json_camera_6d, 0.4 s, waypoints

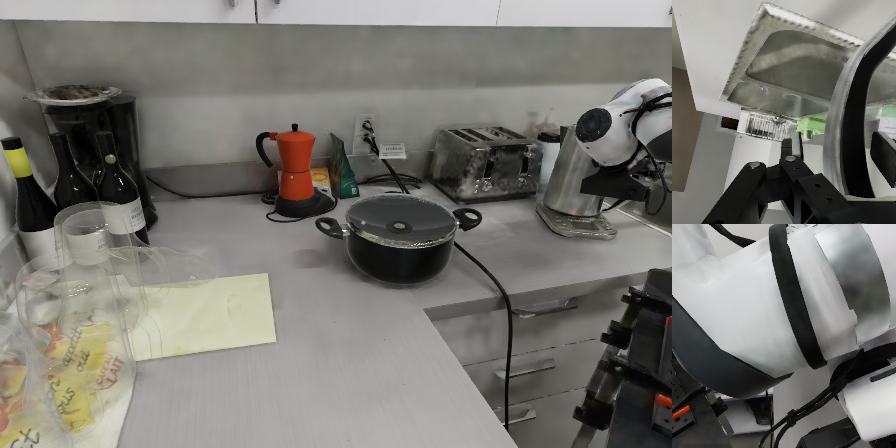R 769 -121 1011, 75 23 61, -57 -22 79, 54. Camera 509, 2 -88 -47
{"arm": {"position": [0.769, -0.121, 1.011], "rotation": [-0.321, 0.947, 0.033, -0.573, -0.221, 0.789], "gripper": 0.054}}

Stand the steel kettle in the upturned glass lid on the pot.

{"arm": {"position": [0.775, -0.118, 1.019], "rotation": [-0.333, 0.942, 0.034, -0.572, -0.231, 0.787], "gripper": 0.009}}
